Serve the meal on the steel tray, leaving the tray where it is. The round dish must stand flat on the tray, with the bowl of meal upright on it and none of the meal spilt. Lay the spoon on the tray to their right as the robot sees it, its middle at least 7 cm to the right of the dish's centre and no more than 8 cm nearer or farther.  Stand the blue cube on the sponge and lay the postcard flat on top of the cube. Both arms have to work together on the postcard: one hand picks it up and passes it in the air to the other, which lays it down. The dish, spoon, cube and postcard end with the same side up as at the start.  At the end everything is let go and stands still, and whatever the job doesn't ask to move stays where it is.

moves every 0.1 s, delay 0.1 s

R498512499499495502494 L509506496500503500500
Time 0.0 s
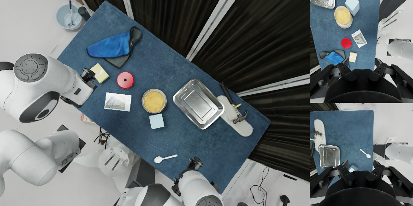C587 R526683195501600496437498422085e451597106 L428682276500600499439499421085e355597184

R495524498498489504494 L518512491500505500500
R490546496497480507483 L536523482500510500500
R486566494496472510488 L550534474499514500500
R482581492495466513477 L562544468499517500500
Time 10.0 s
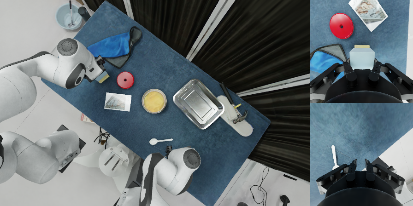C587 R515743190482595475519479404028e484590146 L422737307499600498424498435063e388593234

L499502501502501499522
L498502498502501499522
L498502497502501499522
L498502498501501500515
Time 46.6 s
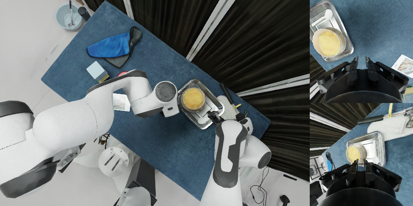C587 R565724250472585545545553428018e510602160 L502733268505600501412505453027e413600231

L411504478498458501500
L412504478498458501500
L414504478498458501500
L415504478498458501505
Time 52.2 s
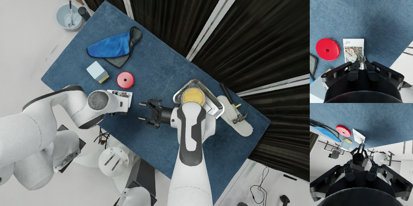C587 R476711255409537517491524403060e503601167 L448738266500600500488500401009e388590220

R482503497490502505500 L499445536
R494504497493502501500 L497443515
R498503497494502500500 L495440496
R498503497495501500500 L492443473
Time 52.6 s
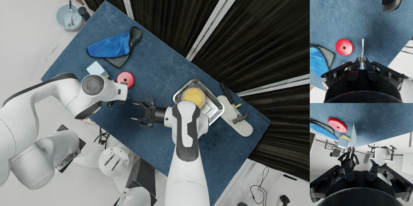C587 R472711255407533517489519403060e503602168 L448722274500600500488500401009e376589212

R498503496495501500500 L489446458
R498503496496501499500 L488453451
R499503496497500499500 L486461448
R499503497 L487474460
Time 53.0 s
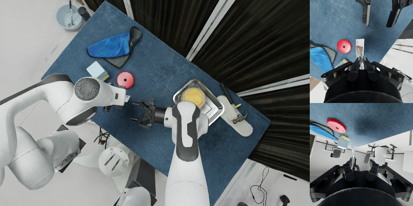C587 R471712255407533517488516402060e503602168 L448710266499600500486500401009e366590204

R500502499 L488485472500497499491
L490493482500497499491
L492498487499497500491
L494499488499497500491
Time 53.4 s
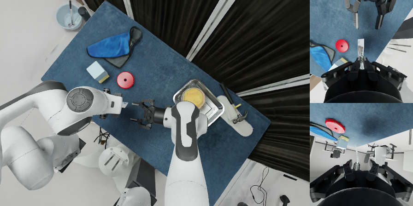C587 R471712254407533516488515402060e503602168 L446706262500600501486501401009e358592198

L495499489499497500491
L496498490
L498498493
L499498496
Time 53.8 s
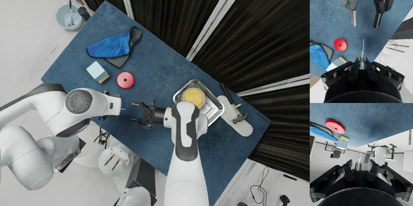C587 R471712254407533516488515402060e503602168 L445706259500600500488500401009e356593197

hold
hold
hold
hold
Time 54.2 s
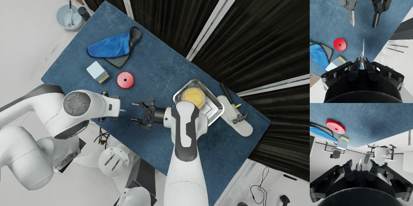C587 R471712254407534516489516402060e503602168 L444706259500600500489500401009e355593196

hold
hold
hold
hold
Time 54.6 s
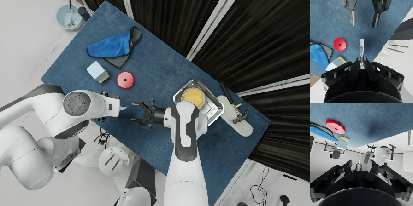C587 R471712254407534516489515402060e503602168 L444706259500600500489500401009e355593196

hold
hold
hold
hold
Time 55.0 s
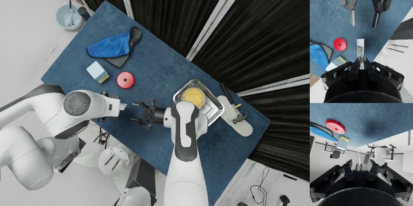C587 R471712254407534516489515402060e503602168 L444706258500600500489500401009e355593196

hold
hold
R490504501499500500493 L501499501
R480507503497500501493 L501499502
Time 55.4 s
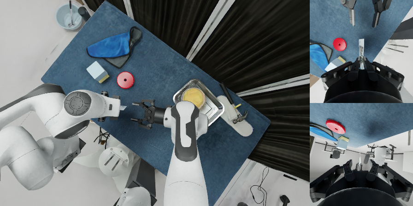C587 R471712254407534516489515402058e502602168 L444706258500600500489500401009e356593196

R470511504496500501489 L501499502
R463513506496501501494 L501499501
R465512508497502502483
R471510508498502502487
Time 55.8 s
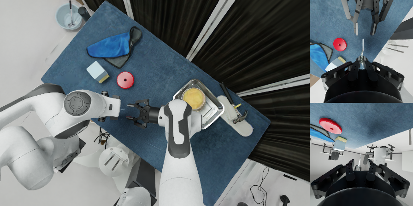C587 R463715254408536513490512401044e501602170 L445706259500600500489500401009e356593196

R482506506499502502490
R491502506500503503500
R496500506500503503466
R498500506501503503466
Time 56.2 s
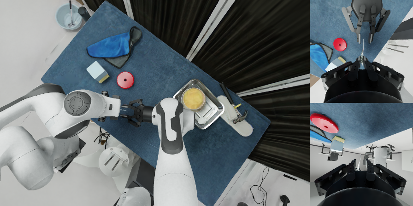C587 R459717255408536512491511401027e500603171 L445706259500600500489500401009e356593196

R498500505501503502469
R498500505501503502478
R498500504501502502486
R497501501501500502490
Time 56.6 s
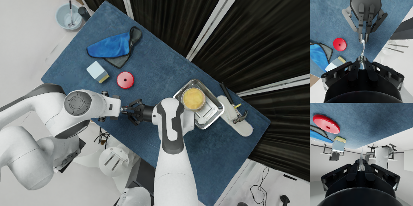C587 R459717256408535515488510401010e500603172 L444706259500600500489500401009e356593196

R497500500501500502490
R497500500501499501490
R497499500
R498499500
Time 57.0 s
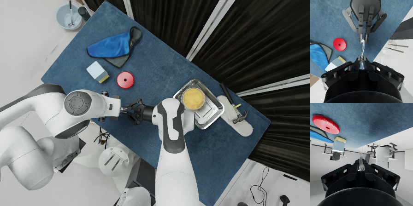C587 R459717256407534515487510401010e501603172 L444706259500600500489500401009e356593196

R498499500
R498499500
R498499500
R498499500
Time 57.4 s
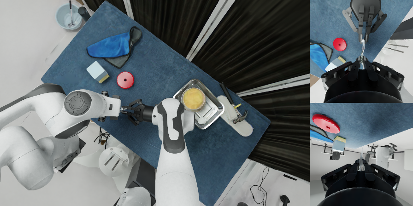C587 R459717256407534515488511401010e501603172 L444706259500600500489500401009e356593196

R498499500
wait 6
L501499500500500500521
L501499500500500500521
L501499500500500500520
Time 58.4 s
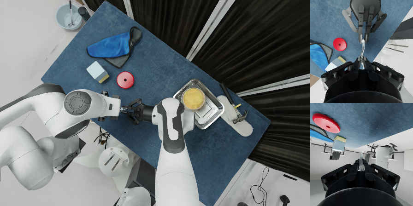C587 R458717256407534514489511401010e501603172 L445706259500600501488501401019e356593196

R503500499 L499501499499500501511
R509501500 L497503498
R512501500 L496504497
R511501500 L496504497
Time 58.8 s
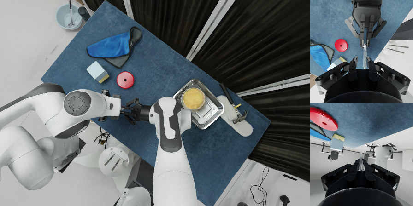C587 R457717256407534514490511401010e501603172 L446705259501600501488501401030e356593196

R509501500 L496504497
R505500500 L496503498
L497502498
R498499499 L498501499
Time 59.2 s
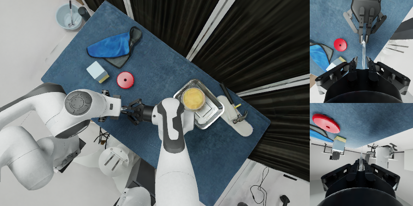C587 R459717256407534515488511401010e501603172 L445706259500600500488500401030e356593196

R498499499
R498499500 L499489500500500499509
R498499500 L500477500500500499509
R495493507505500499490 L500455501500500499525
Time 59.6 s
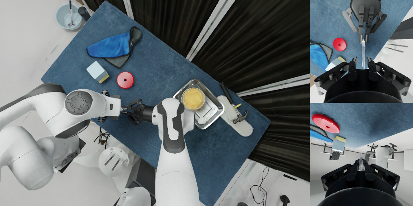C587 R459717256407534515489511401010e501603172 L444704258499600499488499401041e354594195

R491486513511499497490 L501435502501500499518
R485476526522499494490 L502421502501500498533
R480468537531499492490 L501416502501500498524
R476467545538499490490 L500427502501500499525
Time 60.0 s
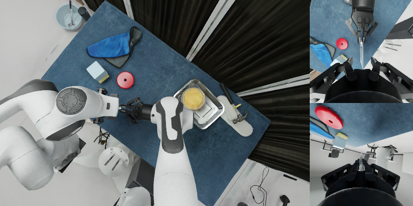C587 R455711262408533519492530405010e498602171 L445684258499600499488499401074e350596192

R474469548542499488490 L499440502501500499516
R474478550544499487490 L499463503501500500506
R475487550544500487490 L500480503
R476499551544500487490 L499491503
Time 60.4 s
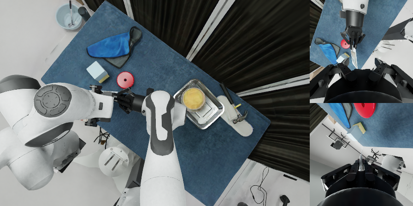C587 R448703274410533528499563423010e495601171 L445673258500600500488500401085e347598190

R476508551544500488490 L499495503
R476521553544499489490 L499496503
R476532555544499490490 L500496503
R479543553540499491490 L500496503
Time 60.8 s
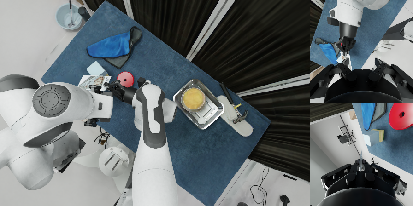C587 R439706288413528540512592462010e496606179 L445673258500600500488500401085e347598190

R481549551536500492490 L500496503
R487550542526501495490 L500498503
R493548534517503496490 L500499502
R498543526510503498490
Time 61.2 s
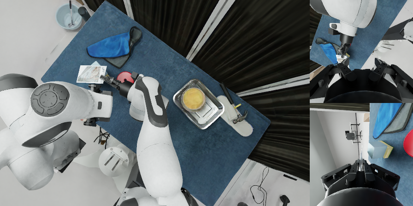C587 R435717296413521544517598485010e500615188 L445672259500600500489500401085e347598189

R501538520506504498490
R502530515503504498490
R502525512502504498490
R502517510501503498490
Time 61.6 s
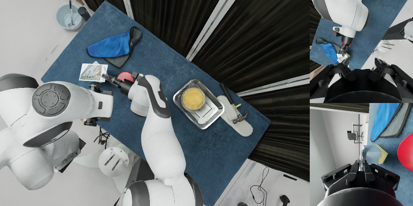C587 R435725298413519545516598489010e503623194 L445672259499600500488500401085e347598189

R501512510501503498490
R501509509501503498490
R501508508501503498490
R501508507501503497534
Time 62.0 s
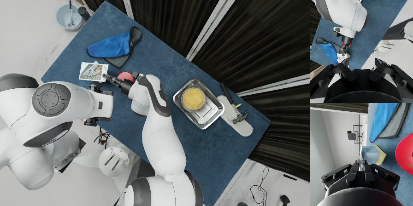C587 R435726299413519545516598489010e503625195 L445672259499600500488500401085e347598189

R501508507501503497534
R501507506500503498533
R500505504500502499525
R509502497500501500517
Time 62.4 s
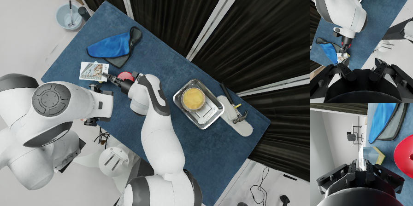C587 R435728301414521547518598489039e503625195 L445672259499600500488500401085e347598189

R517500491500501500509
R528497484
R535493477
R539483470500499501515
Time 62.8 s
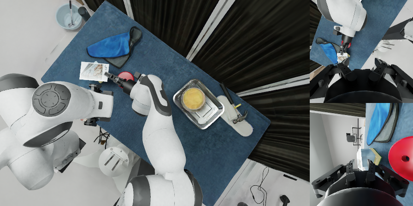C587 R441730301416522550519598489044e504625194 L445672259499600500488500401085e347598189

R540474464500497501515
R535469464500497501522
R529467464499496501513
R516474469498496501507
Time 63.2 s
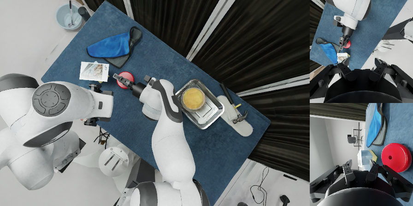C587 R452725296416520551518598491068e507621190 L445672259499600500488500401085e347598189

R506482473497496501500
R499488477497496501500
R496491479496496501500
R497492481496496502500
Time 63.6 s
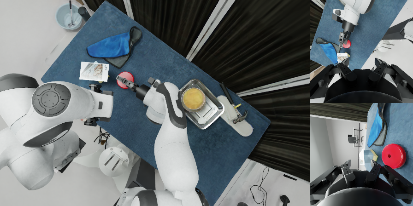C587 R455722294416520551519598492068e507617187 L445672259499600500488500401085e347598189

R497492482496496502500
R499492485497497501500
R502494489
R502496494
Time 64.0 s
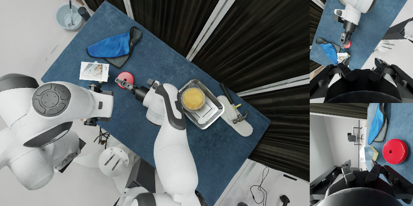C587 R454721290415521548518598490068e506616185 L445672259499600500488500401085e347598189

R501498498
hold
R499502502
R499502502
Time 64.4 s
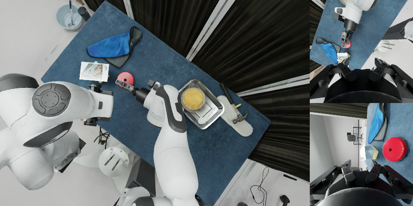C587 R454720289415521547518598489068e506614184 L445672259499600500488500401085e347598189

R499502502
R499502502
R499502502
R499502502
R499502502
R499502502
R499501503
R499501503
R500500503
R500500503
R500499503
R500499503
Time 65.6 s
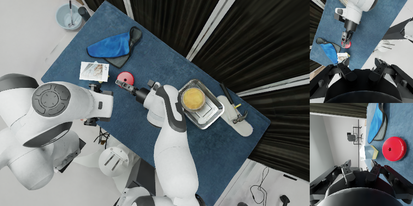C587 R454720289414521547518598489068e506615184 L445672259499600500488500401085e347598189

R500500502
hold
hold
hold
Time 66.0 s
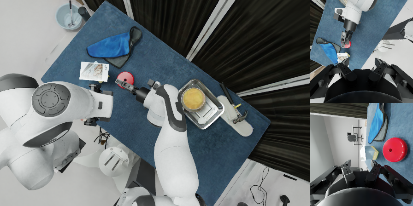C587 R454720290414521548518598489068e506615185 L445672259499600500488500401085e347598189

done
